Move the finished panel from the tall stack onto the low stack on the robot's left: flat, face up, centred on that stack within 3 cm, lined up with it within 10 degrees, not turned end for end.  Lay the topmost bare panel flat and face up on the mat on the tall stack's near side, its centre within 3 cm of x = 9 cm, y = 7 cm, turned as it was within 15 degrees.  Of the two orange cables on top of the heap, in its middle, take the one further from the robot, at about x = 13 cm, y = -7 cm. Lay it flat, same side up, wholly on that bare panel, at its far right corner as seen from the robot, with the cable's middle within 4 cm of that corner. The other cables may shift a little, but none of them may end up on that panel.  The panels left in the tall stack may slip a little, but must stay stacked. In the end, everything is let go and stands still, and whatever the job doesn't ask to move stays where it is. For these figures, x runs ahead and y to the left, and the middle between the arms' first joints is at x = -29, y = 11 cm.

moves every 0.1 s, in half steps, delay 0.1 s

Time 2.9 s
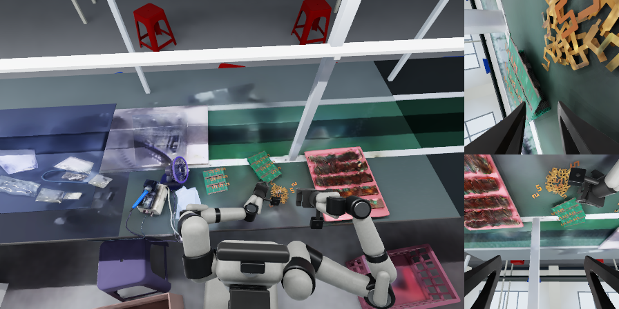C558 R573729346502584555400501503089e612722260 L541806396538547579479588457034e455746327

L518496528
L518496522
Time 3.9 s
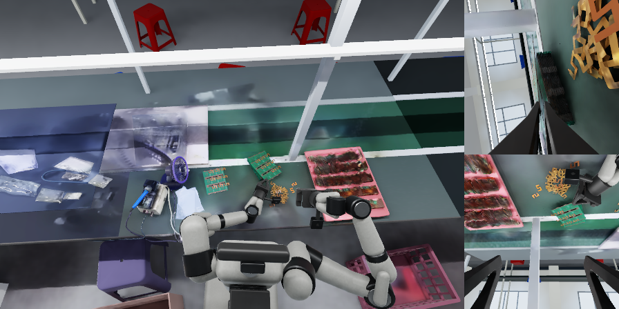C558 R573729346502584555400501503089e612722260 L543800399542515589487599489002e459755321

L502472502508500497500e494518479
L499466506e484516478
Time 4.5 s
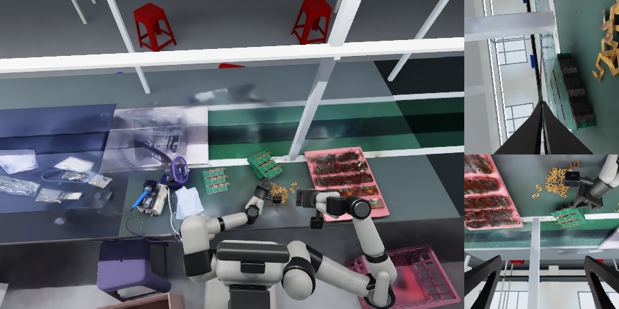C558 R573729346502584555400501503089e612722260 L544795399543512589489599493001e458757318

L498502504
L498502504
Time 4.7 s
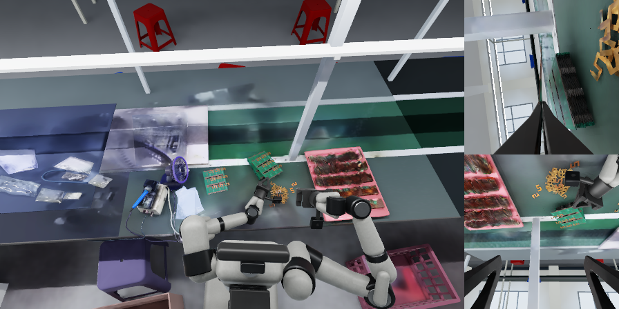C558 R573729346502584555400501503089e612722260 L544795399543512589488599492001e458757318

hold
hold
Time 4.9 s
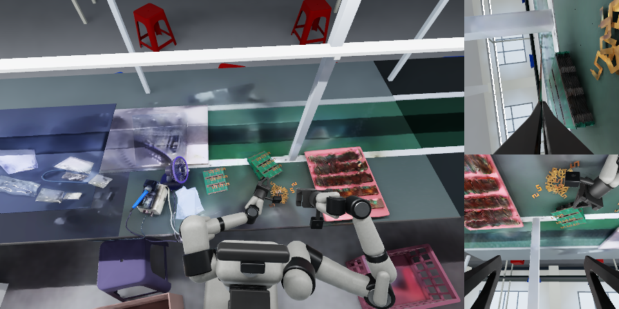C558 R573729346502584555400501503089e612722260 L544795399543512590488599492001e458757318

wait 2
L480500498500504502500
L462500495500506502500
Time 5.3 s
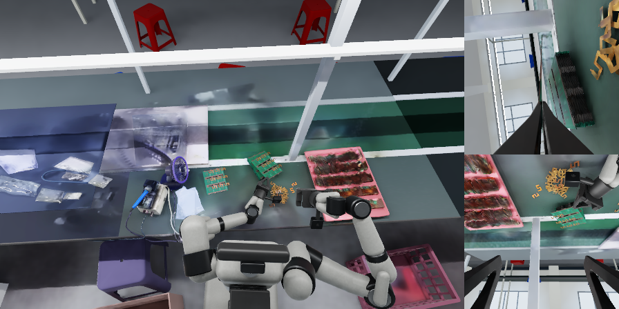C558 R573729346502584555400501503089e612722260 L542795399544513589488599492001e455757318

L425504489500512502500
L401504483500516500500e399482467
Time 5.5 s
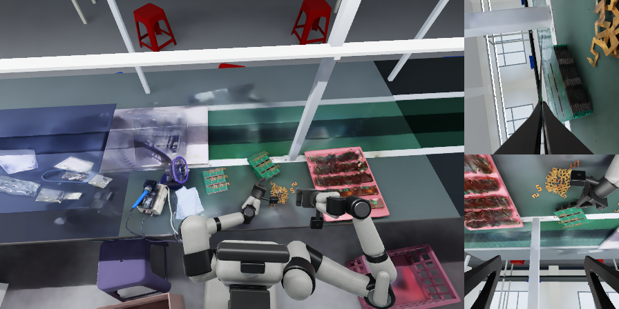C558 R573729346502584555400501503089e612722260 L538796398547514587487599492001e449755317

L379502485500516502500e387474456
L373506483500516504500
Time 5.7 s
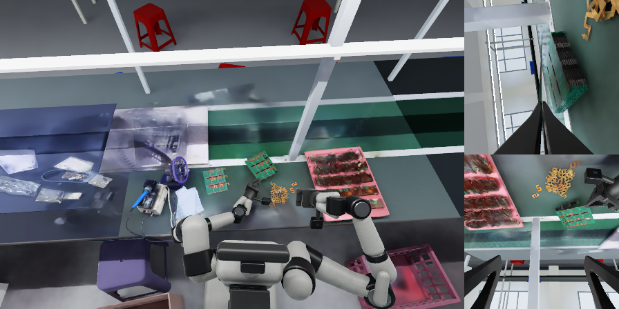C558 R573729346502584555400501503089e612722260 L525794398551513585486599494001e439752314

L382510471498520502500
L380504477498518502500
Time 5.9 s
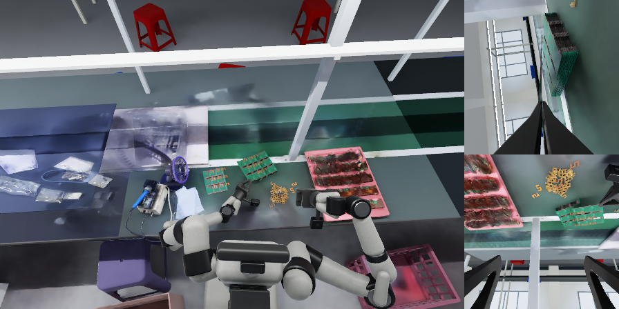C558 R573729346502584555400501503089e612722260 L512797393559515580485599492001e428746310

L381496487500516502500e426460455
L387492488502516502500e437484436
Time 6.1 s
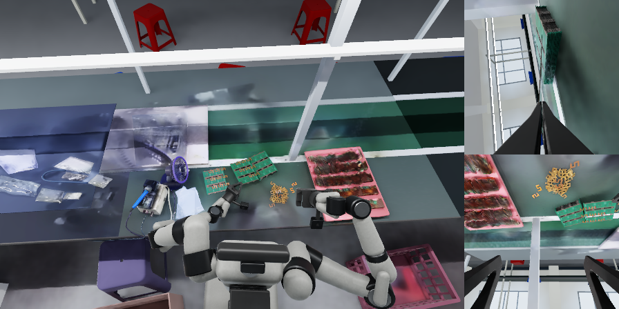C558 R573729346502584555400501503089e612722260 L500794395562514577484599496001e421743305

L400508477497516506500
L415528460491516509500
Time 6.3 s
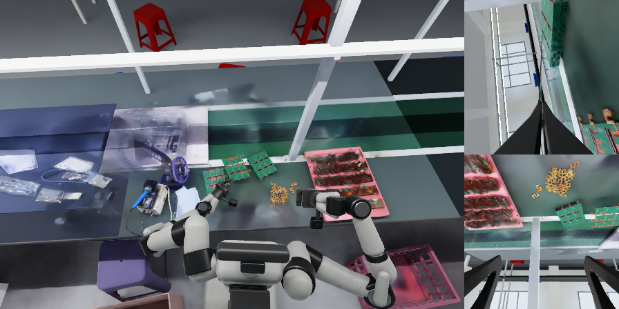C558 R573729346502584555400501503089e612722260 L490796393566518573480598494001e416741301

L420516471495514508500e468492455
L417506483497514508500e474498455
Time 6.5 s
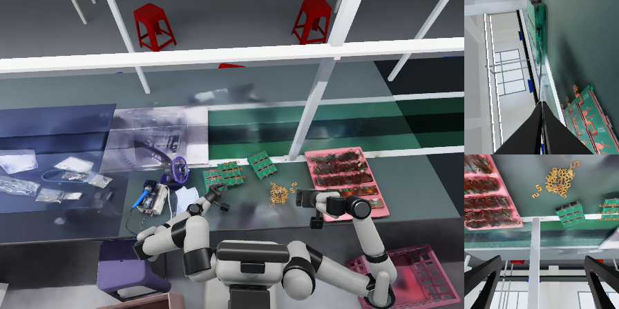C558 R573729346502584555400501503089e612722260 L481796392569520570477597495001e413740296

L422510477495514510500
L426518471493514509500
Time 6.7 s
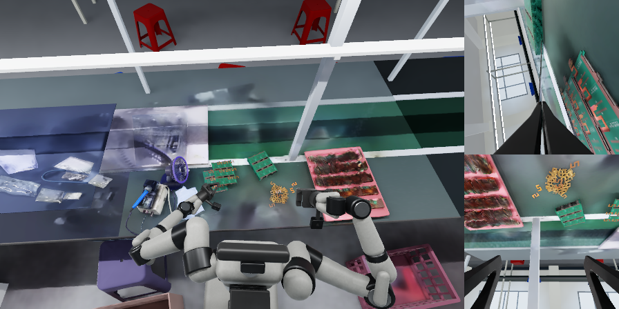C558 R573729346502584555400501503089e612722260 L473797390571524566472596495001e411740293

L436516476495512508500e495518463
L443514483497510508500e505526468
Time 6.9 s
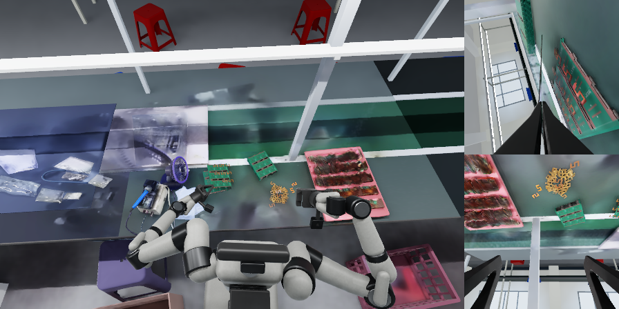C558 R573729346502584555400501503089e612722260 L467797389572526564469595495001e411741291

L473518484495506506500
L495520488
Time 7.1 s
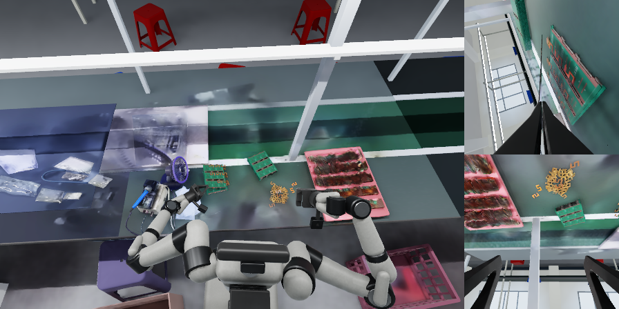C558 R573729346502584555400501503089e612722260 L463799388573529562466594495001e411742288

L501522494490498501514
L501526494482496502508e511520487
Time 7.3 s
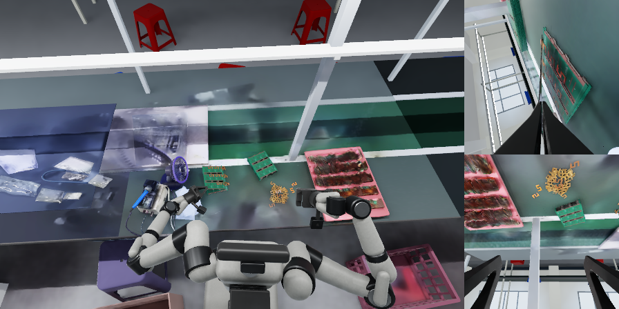C558 R573729346502584555400501503089e612722260 L463802388572533561464593491007e411744288

L501524494475496506508e507516487
L500518496477496510500
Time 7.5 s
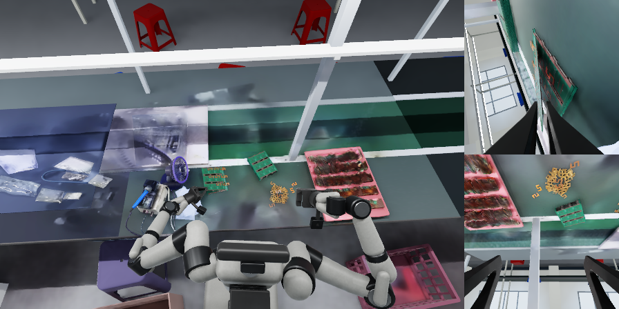C558 R573729346502584555400501503089e612722260 L461804388569539561462591485009e412744287

L509514493479498508506
L504510496481498506505
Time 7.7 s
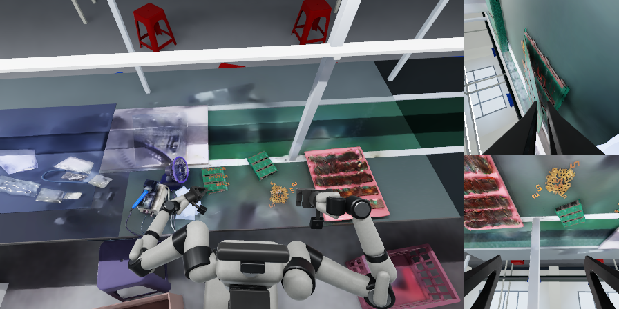C558 R573729346502584555400501503089e612722260 L462806387567546558459588477012e411744287

L502510496483498507500
L504506496485500507500
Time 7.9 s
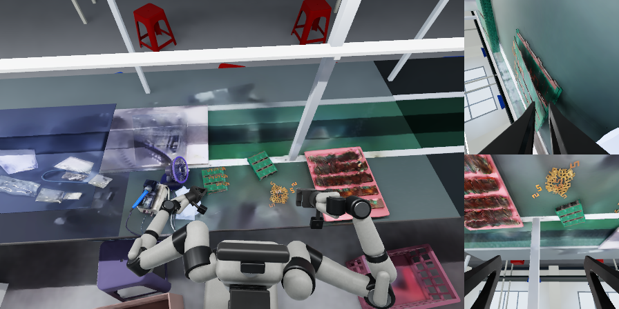C558 R573729346502584555400501503089e612722260 L461807387565552556457585472015e411743287

L497500492492500503500
L491496487
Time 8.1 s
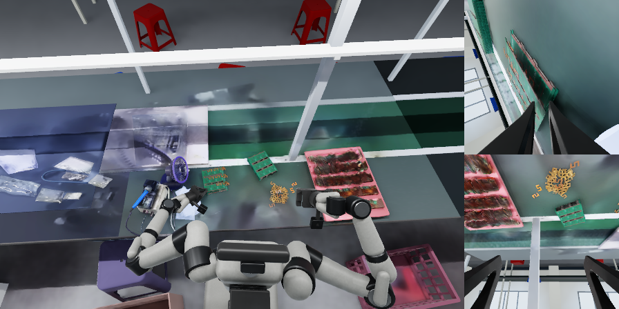C558 R573729346502584555400501503089e612722260 L460807386564555554454583469015e410741288

L482492480
L476488476
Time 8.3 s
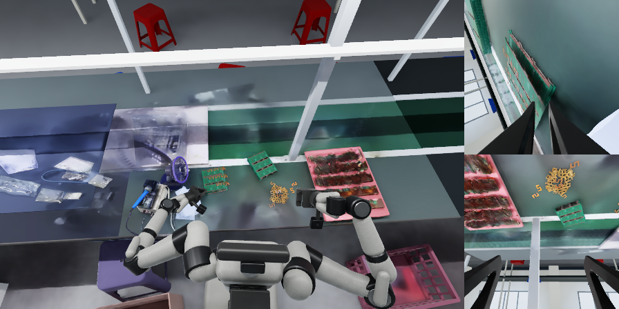C558 R573729346502584555400501503089e612722260 L458807384563555554454583469015e408738287

L485490485
L499496494
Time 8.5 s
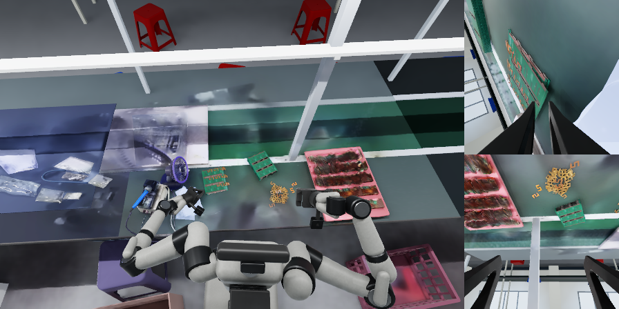C558 R573729346502584555400501503089e612722260 L456806383563556554453583469015e407737286

L506496499
L506494499
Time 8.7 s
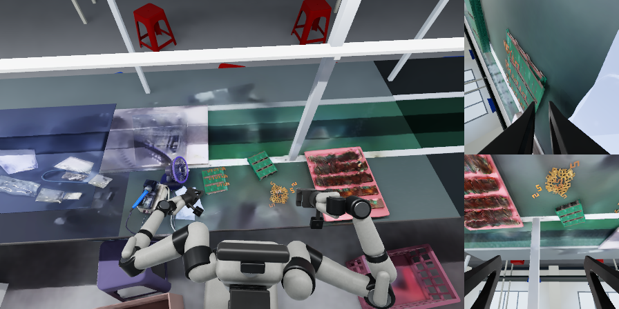C558 R573729346502584555400501503089e612722260 L456806383563556554454583468015e407737286

L506494501
L506494501
L504496500
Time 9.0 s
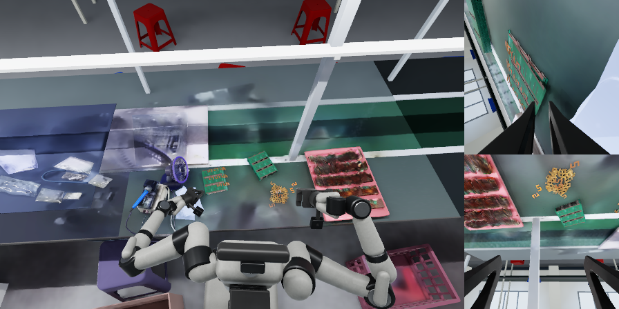C558 R573729346502584555400501503089e612722260 L457806383564555554454583469015e407737286

hold
hold
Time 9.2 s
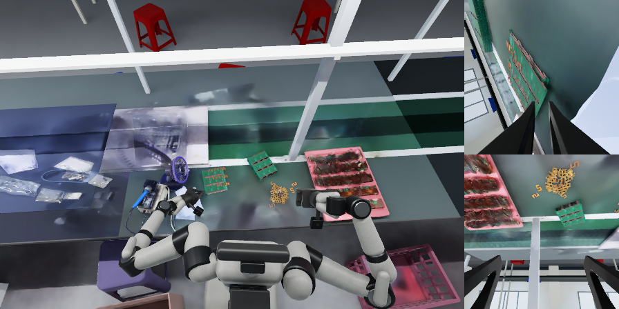C558 R573729346502584555400501503089e612722260 L457806383564555554455584469015e407737286

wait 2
L515498507498504504500
L533496513493508507500
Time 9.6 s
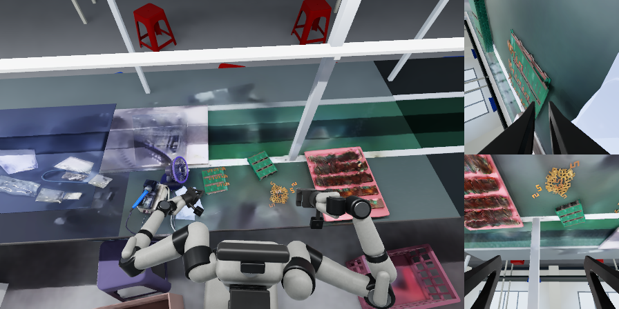C558 R573729346502584555400501503089e612722260 L457806383564555554455583468015e407737287

L566490528487514515500
L589484540484518519500
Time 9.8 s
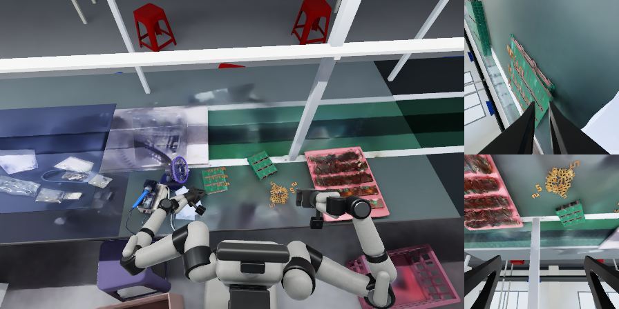C558 R573729346502584555400501503089e612722260 L465806386563563546447578465015e409739291

L606474552484520521495
L605474556484520521495
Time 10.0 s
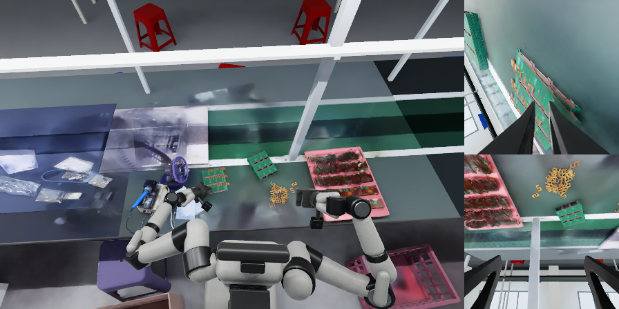C558 R573729346502584555400501503089e612722260 L474805389561568539441573465013e412740296

L605478556489516515500
L607480556493512509500
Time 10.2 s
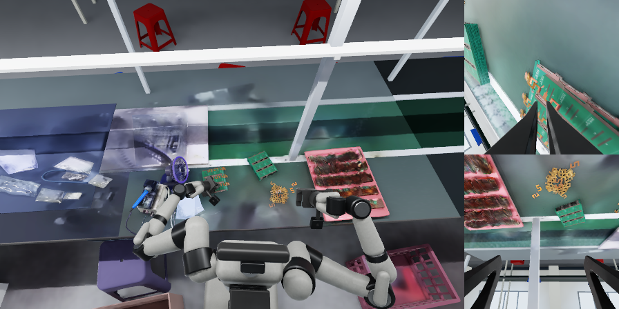C558 R573729346502584555400501503089e612722260 L486802396559574532435567465009e419744305

L608488552495508506500e564518572
L608496548498504504500e568516566
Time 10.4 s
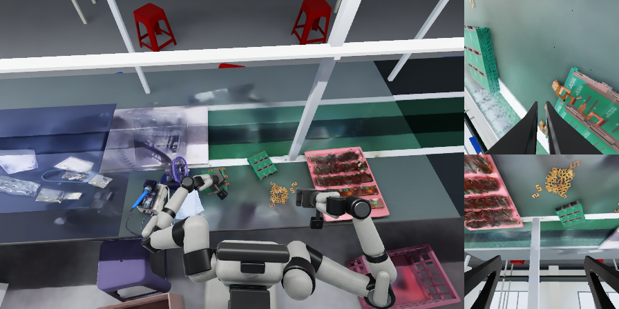C558 R573729346502584555400501503089e612722260 L497802400559575529434566465009e425746312

L606496552
L608494554
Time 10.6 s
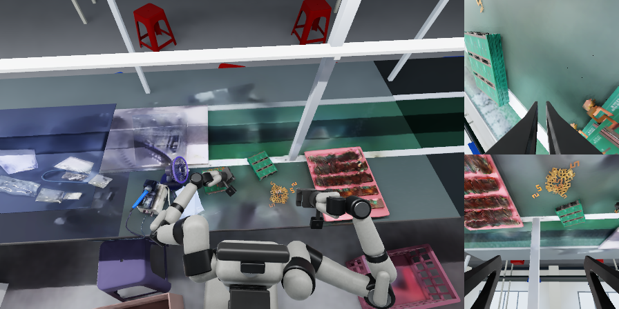C558 R573729346502584555400501503089e612722260 L505802404559575529433566465009e431747316

L610496550
L612498546
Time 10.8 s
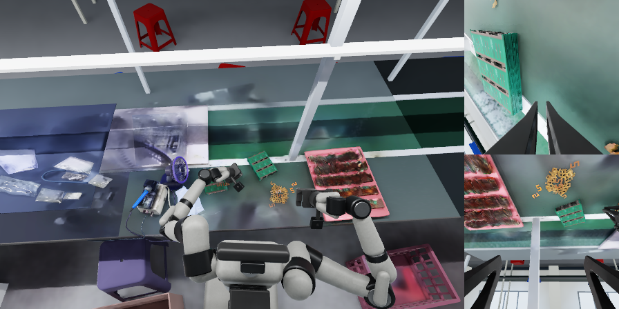C558 R573729346502584555400501503089e612722260 L518802411559575530434566465009e441748323

L608498546
L606496546
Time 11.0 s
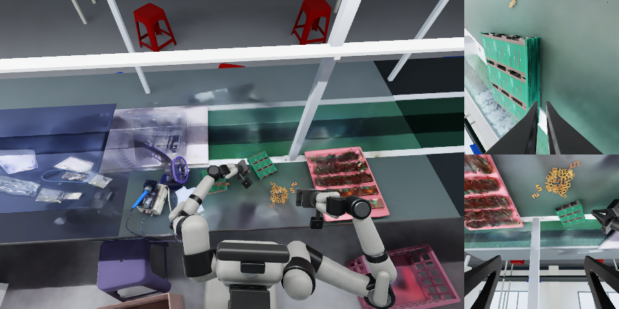C558 R573729346502584555400501503089e612722260 L525802414559575529433566464009e448748327

L583494534502502502491
L564490524502502500491e553474533
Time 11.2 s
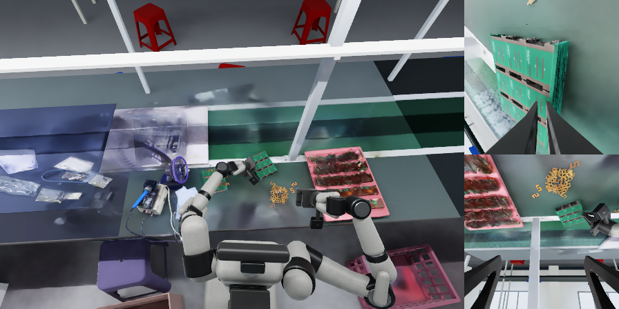C558 R573729346502584555400501503089e612722260 L536801418559576529433566465000e457746332

L529496513e524480520
L506502505
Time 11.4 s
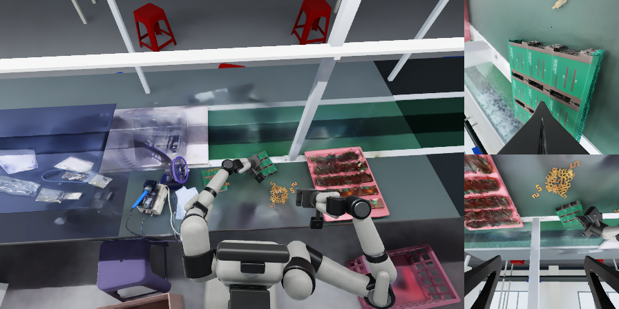C558 R573729346502584555400501503089e612722260 L538800420559575529433566465000e460744334

L498504500
L498506498
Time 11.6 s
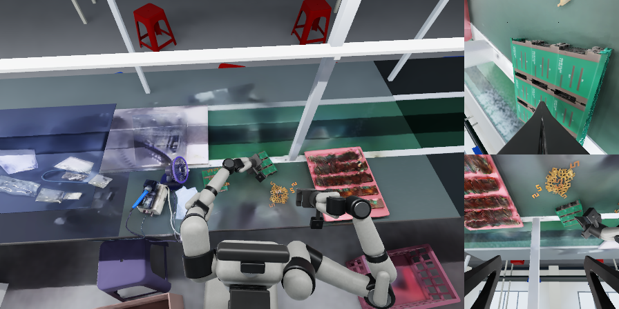C558 R573729346502584555400501503089e612722260 L538800420559575530433566465000e460744334

L498506498
L498506498
L498506498
L498504500
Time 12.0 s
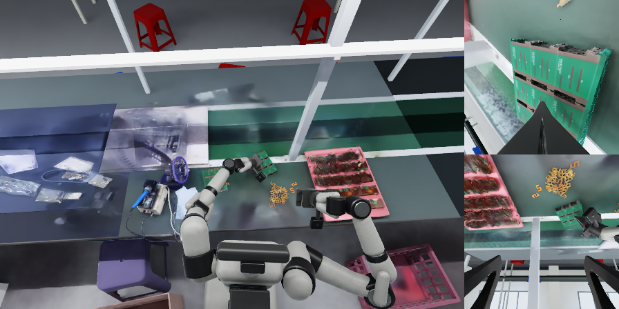C558 R573729346502584555400501503089e612722260 L538800419559576529433566465000e460744334

hold
hold
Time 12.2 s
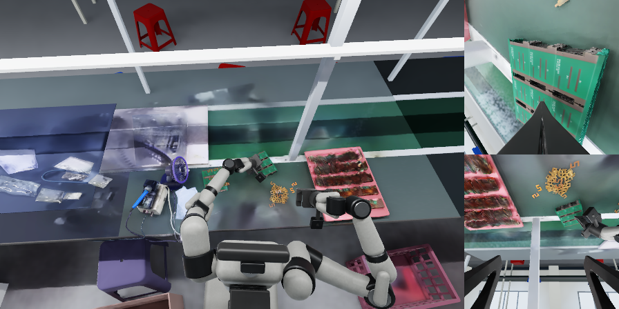C558 R573729346502584555400501503089e612722260 L538801419558576529433565465000e460744334

hold
hold
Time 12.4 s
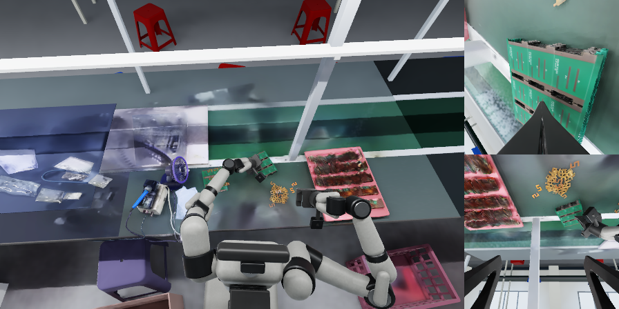C558 R573729346502584555400501503089e612722260 L537801419558576530433565465000e460744334

L500506500
L498514500
L496522500
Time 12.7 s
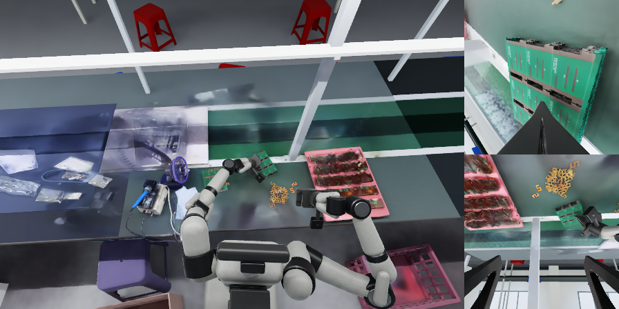C558 R573729346502584555400501503089e612722260 L537803419558576530432565465000e460744334

L498520500
L498518500
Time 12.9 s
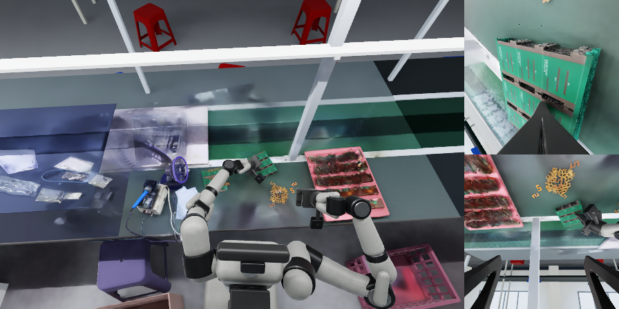C558 R573729346502584555400501503089e612722260 L537804420558576530433566466000e461744334

L494520501
L495518490
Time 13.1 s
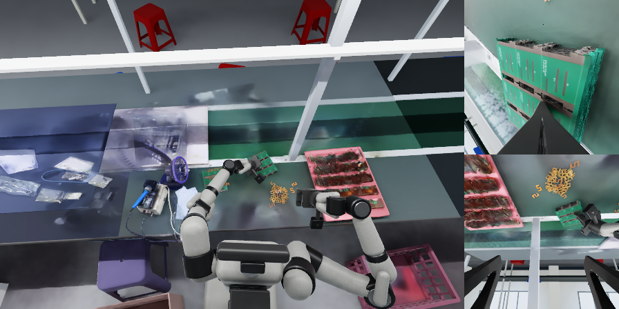C558 R573729346502584555400501503089e612722260 L538804420559575530433566467000e462744335

L496516478
L497518462
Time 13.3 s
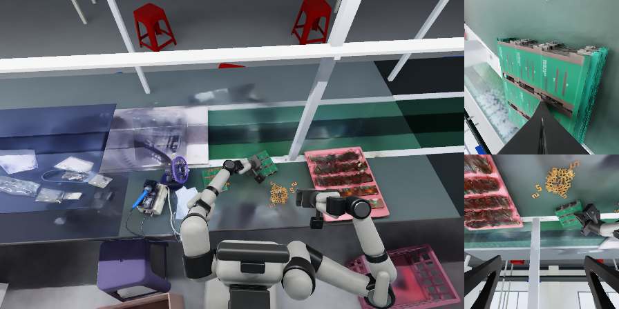C558 R573729346502584555400501503089e612722260 L538804419559574531433567467000e460745333

L504516454
L502520450
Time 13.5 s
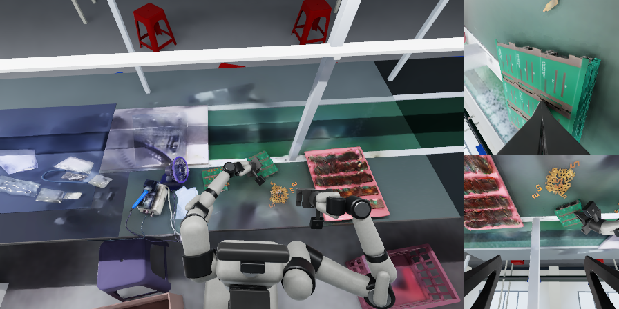C558 R573729346502584555400501503089e612722260 L539805415559574531433567467000e458748331

L502516452
L500516458
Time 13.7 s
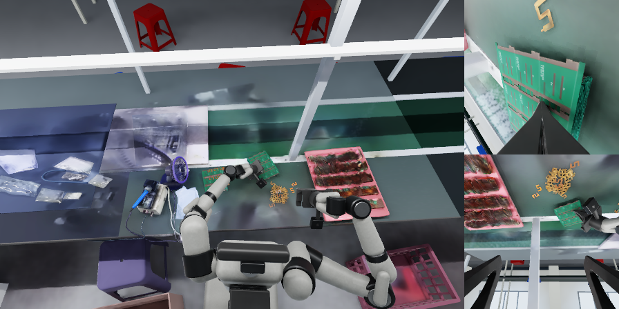C558 R573729346502584555400501503089e612722260 L540805411559574531433567467000e456750328

L499516462
L496506476
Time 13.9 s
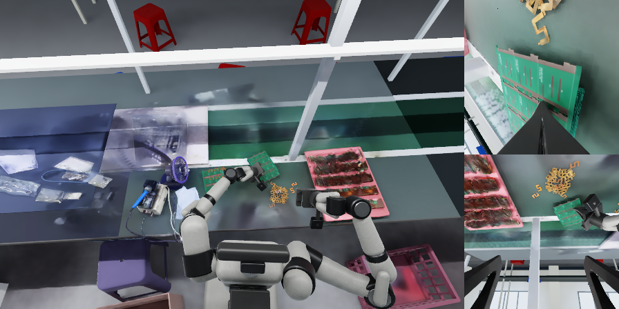C558 R573729346502584555400501503089e612722260 L540805409559574531433567467000e454751327

L495496484
L489478483498500502514e470492495
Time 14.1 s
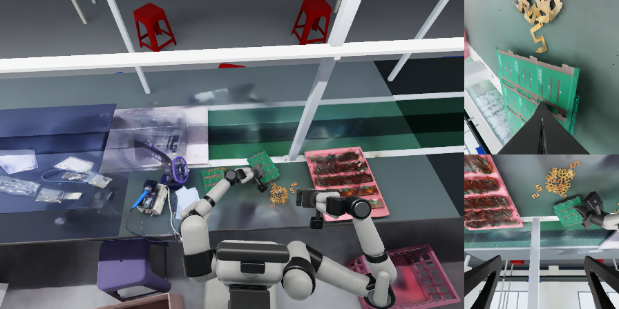C558 R573729346502584555400501503089e612722260 L540804407559575530433566466001e452751326

L486464473500502498508e457492488
L473466447503504494524
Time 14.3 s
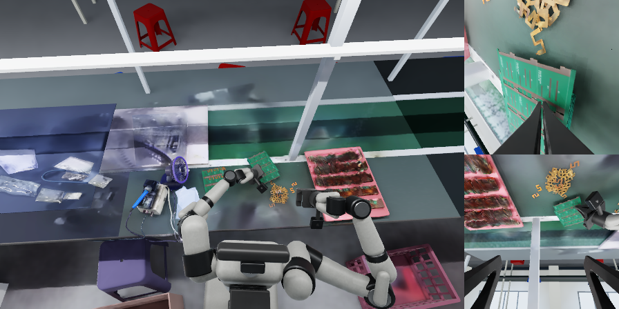C558 R573729346502584555400501503089e612722260 L540802404560574529433567467009e449750325

L458472434503504492517
L460494432501504494520
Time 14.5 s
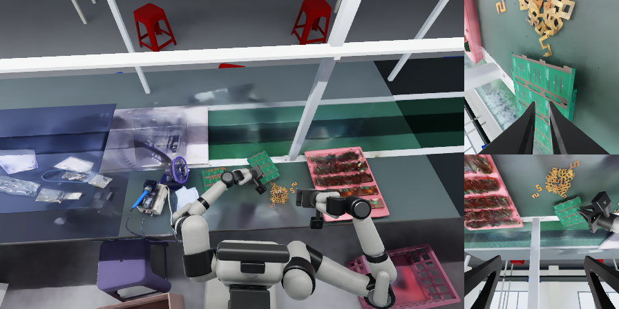C558 R573729346502584555400501503089e612722260 L535796397563571531435570471027e441750320

L469504445498502496510
L484500474498498496505
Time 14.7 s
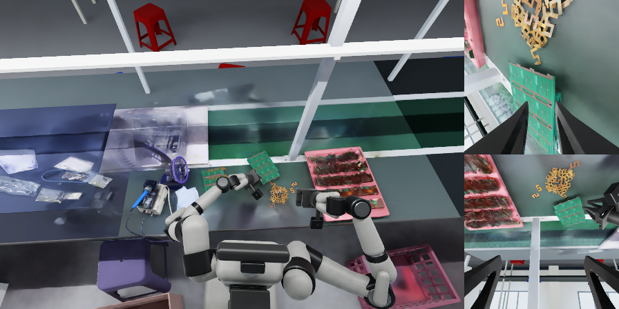C558 R573729346502584555400501503089e612722260 L532797393564571530435570471033e437751317

L497496490
hold
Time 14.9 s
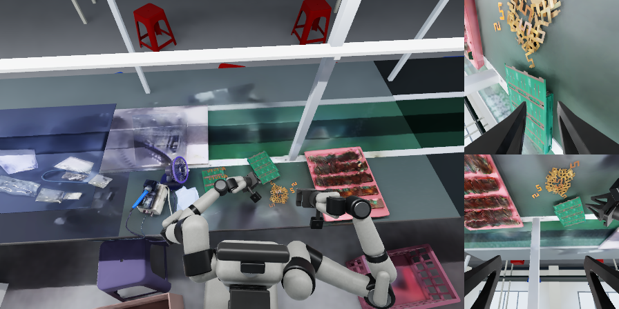C558 R573729346502584555400501503089e612722260 L532797392564571530436571471034e436751316

L502496500
L502496500
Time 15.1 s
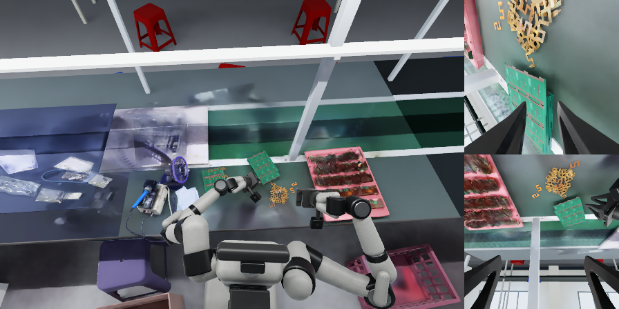C558 R573729346502584555400501503089e612722260 L532797392564571530436571470034e436751316

L502496500
hold
hold
